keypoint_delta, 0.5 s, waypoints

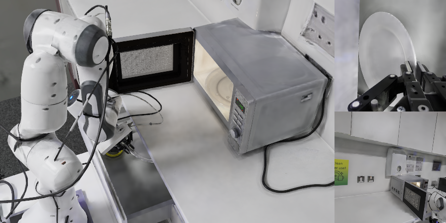R -143 1208 1055, 50 86 9, -76 49 -43, 11. Camera 1080, 0 69 72, 100 0 0

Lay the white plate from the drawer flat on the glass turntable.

R487440484490507494507496503
